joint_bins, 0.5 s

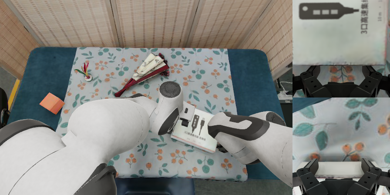R joints 2 7 -12 -158 35 164 21, 370 -332 34, 5 12 -99, -94 34 -1, 85. L joints -22 28 -15 -125 -4 155 33, 440 -116 32, -5 -16 -99, -94 34 0, 85. Camera 205 1 864, 40 2 -92, 2 -100 -1

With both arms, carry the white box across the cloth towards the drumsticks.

142 103 143 111 113 126 170 255 144 100 124 96 115 130 148 255
